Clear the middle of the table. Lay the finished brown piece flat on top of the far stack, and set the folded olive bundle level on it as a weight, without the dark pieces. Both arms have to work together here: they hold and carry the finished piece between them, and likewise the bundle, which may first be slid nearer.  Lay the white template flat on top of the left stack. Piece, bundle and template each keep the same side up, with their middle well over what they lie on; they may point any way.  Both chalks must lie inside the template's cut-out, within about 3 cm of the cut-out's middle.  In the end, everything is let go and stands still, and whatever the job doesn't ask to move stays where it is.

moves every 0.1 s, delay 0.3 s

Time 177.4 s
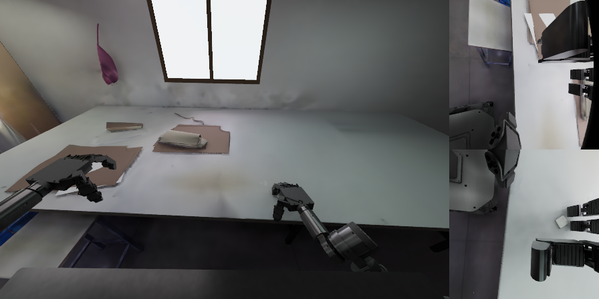C538 R568660340482598496452488413123e616633235 L382611334517599502460505592123e329540252 E500537

R501501480e504498483
R501501481
R500501481
R500501480
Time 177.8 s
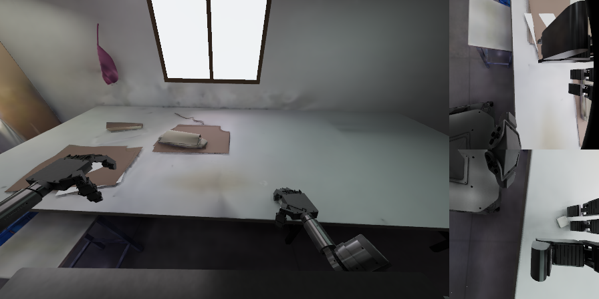C538 R568660332483598496452488413123e616633227 L382611334517599502460505592123e329540252 E500537

R500501480
R500501481
R500501480
R500501480
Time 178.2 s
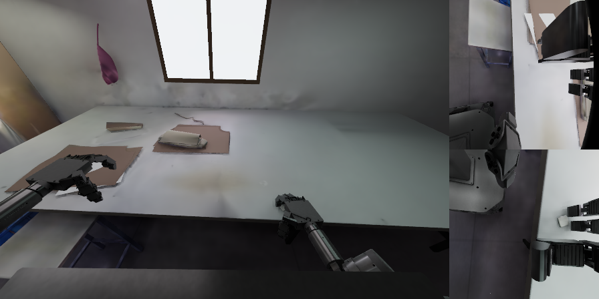C538 R568660322483598496452488413124e616632217 L382611334517599502460505592123e329540252 E500537

R500501480
R500501489
R500501497
hold
